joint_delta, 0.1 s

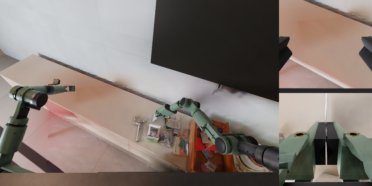R joints 129 -96 -73 -32 19 52 11, 665 -158 82, 28 35 -90, -24 -88 -41, 1. L joints 71 93 -90 -109 5 80 -17, 671 438 391, 72 -2 -69, -1 -100 2, 75. Torso joints 506. Base. Camera 103 0 1000, 66 -1 -75, -1 -100 1

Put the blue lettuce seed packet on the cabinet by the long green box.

R502500500501499499500499 B500500500
